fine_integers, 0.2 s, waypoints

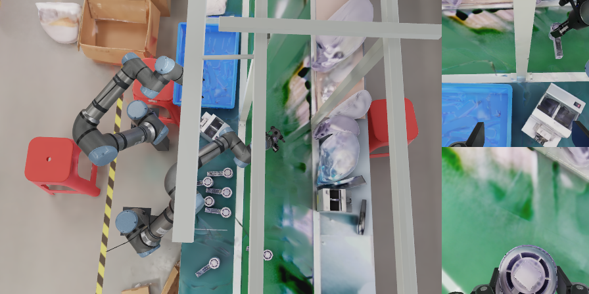R 761 188 107, 35 30 -88, 66 -75 1, 58. L 371 351 444, 50 0 -87, -1 -100 0, 88. Camera 486 -298 2127, -1 21 -98, 100 4 0
76115,18759,10701,-27114,-10281,-6748,5832,37057,35074,44362,-30323,123,-8129,8755

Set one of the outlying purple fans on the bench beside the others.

76065,15154,15301,-27124,-10140,-6796,1866,37056,35075,44363,-30323,122,-8129,8758
